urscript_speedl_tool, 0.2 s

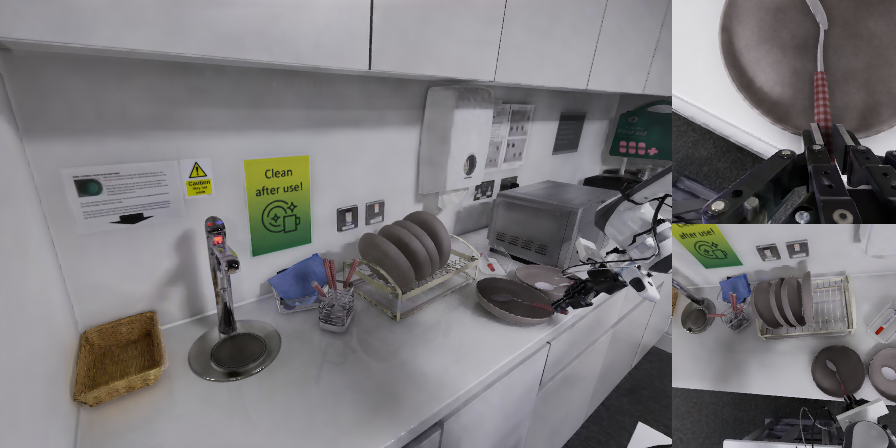R 614 507 772, -53 80 29, 50 2 86, 14. Camera 555, 0 33 94, 100 0 0

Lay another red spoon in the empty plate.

speedl(in_tool([-0.003, -0.001, 0.005, -0.02, 0.01, 0.01]), a=5)
rq_move(255)
